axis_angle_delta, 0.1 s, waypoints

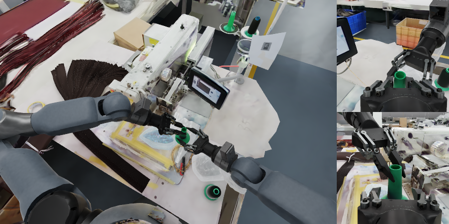R 417 82 163, 24 90 -37, 97 -26 -1, 67. L 415 76 206, 33 -78 -54, -93 -38 -1, 24. Camera 130 1 862, 44 24 -87, 47 -88 0

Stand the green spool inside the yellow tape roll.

right position: -0.3 -0.5 0.0; rotation: -0.49 -0.08 0.87 1.8; gripper: 10.3
left position: -0.4 1.0 0.0; rotation: 0.45 0.28 -0.85 0.1; gripper: 0.0
